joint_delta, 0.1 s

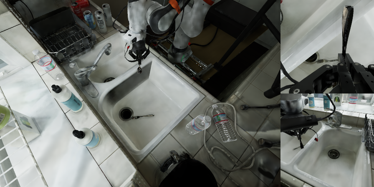R joints -22 -28 16 -155 25 131 -76, 392 -5 72, 10 18 -98, -78 62 3, 7. Camera 737 434 723, -28 -36 -89, -78 62 0

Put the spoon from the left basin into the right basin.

R452503506489485536563493
